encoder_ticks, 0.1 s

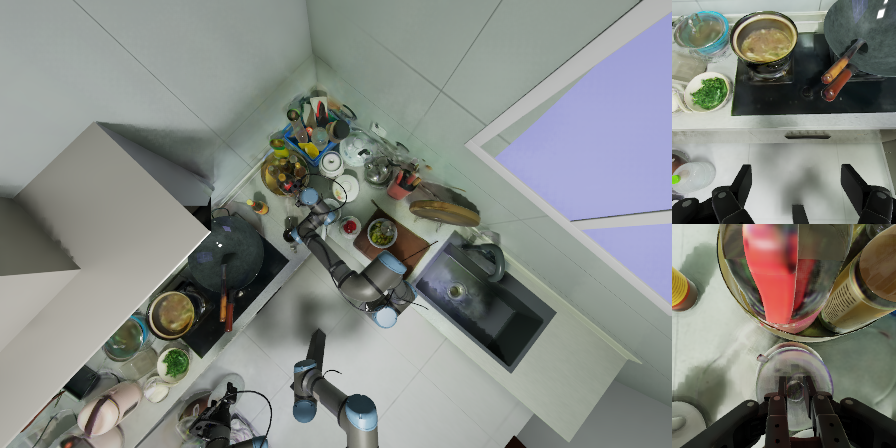R joints -94 -123 -82 -48 92 -4, 748 -480 119, 30 0 -95, -1 -100 0, 20. L joints -46 -53 -110 -85 73 40, 370 358 413, 48 2 -88, 0 -100 -2, 87. Camera 418 -394 1453, 7 -7 -100, -74 -67 0
977,646,1112,1497,3095,2003,20,1526,1442,797,1077,2877,2508,87

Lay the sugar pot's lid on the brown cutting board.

978,659,1123,1477,3095,2004,0,1526,1442,797,1077,2877,2508,88
